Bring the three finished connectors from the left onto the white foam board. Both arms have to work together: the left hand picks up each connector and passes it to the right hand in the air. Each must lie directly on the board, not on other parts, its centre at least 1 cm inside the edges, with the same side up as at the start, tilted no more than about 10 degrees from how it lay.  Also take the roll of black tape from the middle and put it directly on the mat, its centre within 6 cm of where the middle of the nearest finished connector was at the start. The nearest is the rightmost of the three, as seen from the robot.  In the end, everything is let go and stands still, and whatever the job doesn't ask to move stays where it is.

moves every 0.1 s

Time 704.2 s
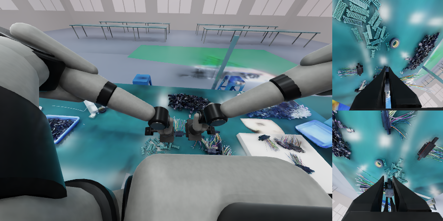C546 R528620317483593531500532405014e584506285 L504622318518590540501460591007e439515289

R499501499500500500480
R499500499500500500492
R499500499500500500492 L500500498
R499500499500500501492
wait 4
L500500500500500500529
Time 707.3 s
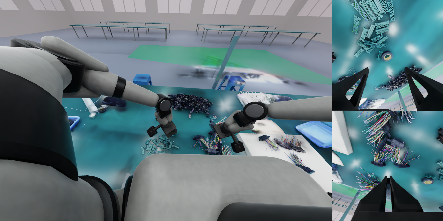C546 R578622318513596523403518482007e606509260 L499627331499596529443476578089e442520295

R538503502500531502493 L506508509495485498500
R537503502500531502493 L505508510496485498500
R537503501500531503493 L507508510497485497500
R537504501500530503493 L507508509496484497500
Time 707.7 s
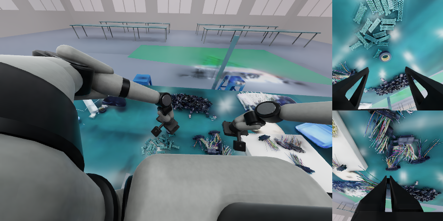C546 R592623318518597516404514525007e609510256 L501630335497597523426482565089e444525298

R537504501501530502493 L506508510496484497500
R537504501501531502493 L507507511497484497500e500517505
R536504500502531502493 L507508510497484496500e499518504
R537504501502530502493 L505509509496484496500
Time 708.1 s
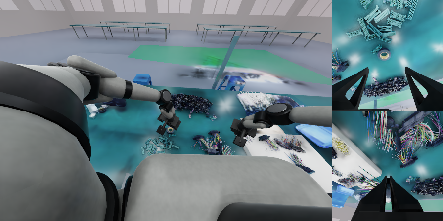C546 R606625319520597510423510564007e610512254 L503632339497598518413489547089e444530299

R536506499502530502493 L504510509496484497500
R537505500502531502493 L507508510497484496500
R536505499502530502493 L508509509497484496500
R536505500502530502493 L505511509497484497500
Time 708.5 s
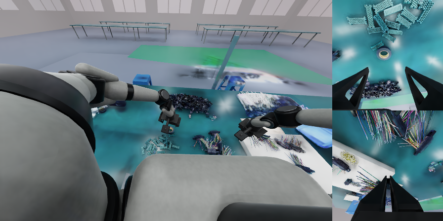C546 R618627319520598505452505588007e611514254 L504635343499599514405495530089e445534301

R536506500502530502493 L506515510497484497500
R535506500502530502493 L507519509497485496500
R531505499502527501493 L505522504497491498500
R526505499502523501493 L503523500498496499500
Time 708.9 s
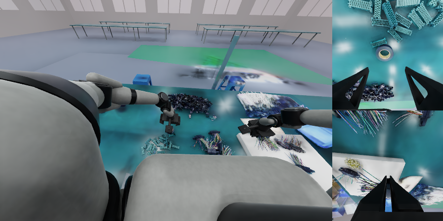C546 R631629319519598500493501600008e612516256 L506641347500599510401499511089e447541302

R519504499501516501493 L504518499e502518500
R515502500501512501493 L504514499e500515500
R508501501501506501493 L501508498
R504500501 L500504499
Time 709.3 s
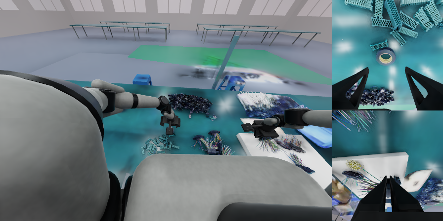C546 R637630318517598498511500599008e613518257 L507647347501600510401500510089e447546302

hold
R501499502
R500499502
R501499502
R501499502
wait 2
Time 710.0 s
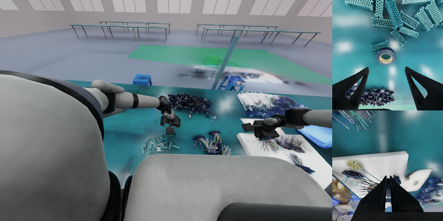C546 R638630318518598498511500599008e613518257 L507647347501600509400500510089e448546302

hold
R499511499500499500493 L500506499500496500500
R499523498499498499493 L501511498500493500500
R497531497 L502517497499494500500
R496532498 L503520496499496500500
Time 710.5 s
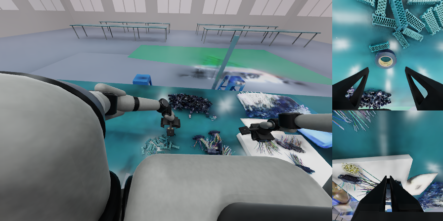C546 R637638317517598497510501599008e613523261 L507652347500600510400500503089e448549302

R499530500 L502520498
R500530500 L502519499
R499526500 L502515499
R498522500 L503512499
